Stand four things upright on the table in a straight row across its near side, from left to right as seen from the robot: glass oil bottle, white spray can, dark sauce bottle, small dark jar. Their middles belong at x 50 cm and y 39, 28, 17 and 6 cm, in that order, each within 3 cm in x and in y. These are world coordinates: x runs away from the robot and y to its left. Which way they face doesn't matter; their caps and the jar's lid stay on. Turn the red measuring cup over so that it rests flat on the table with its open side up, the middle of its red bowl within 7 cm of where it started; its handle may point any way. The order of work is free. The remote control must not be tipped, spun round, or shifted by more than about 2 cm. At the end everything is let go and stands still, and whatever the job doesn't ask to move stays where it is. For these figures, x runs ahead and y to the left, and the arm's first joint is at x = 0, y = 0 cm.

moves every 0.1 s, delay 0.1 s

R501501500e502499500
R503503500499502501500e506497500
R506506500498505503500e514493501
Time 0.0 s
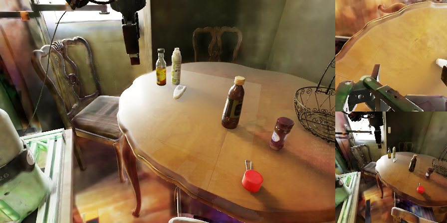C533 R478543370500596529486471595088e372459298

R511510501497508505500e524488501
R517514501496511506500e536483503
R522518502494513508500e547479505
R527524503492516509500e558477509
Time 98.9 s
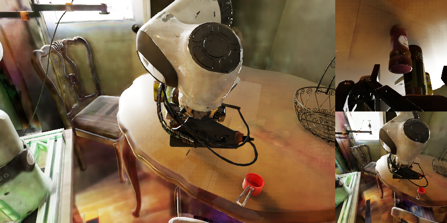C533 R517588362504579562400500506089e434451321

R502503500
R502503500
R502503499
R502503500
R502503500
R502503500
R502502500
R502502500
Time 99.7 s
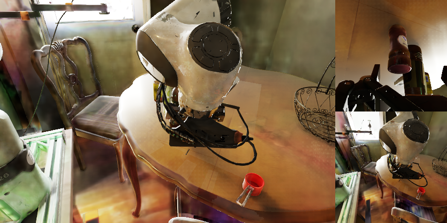C533 R517588363503579562400500506089e434451321

R503501500
R503501500
R503500500
R503500500
R503500500
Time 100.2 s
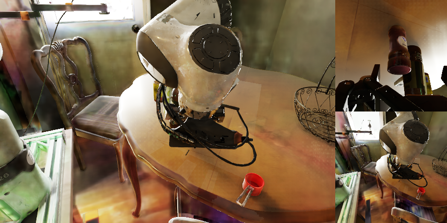C533 R517589363503579562400500506089e434452321

R502500500
hold
hold
hold
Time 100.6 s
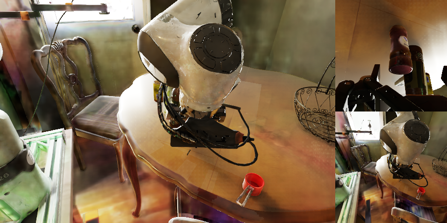C533 R517589363504579561400500506089e435452321

hold
hold
hold
hold
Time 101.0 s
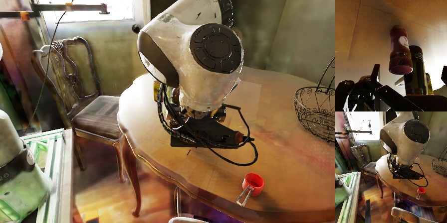C533 R517589363504579561400500506089e435452321

hold
hold
hold
hold
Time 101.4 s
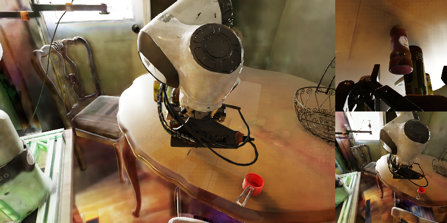C533 R517589363504579561400500506089e435452321

hold
hold
hold
hold
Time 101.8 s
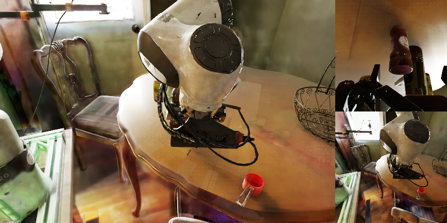C533 R517589363504579561400500506089e435452321

done
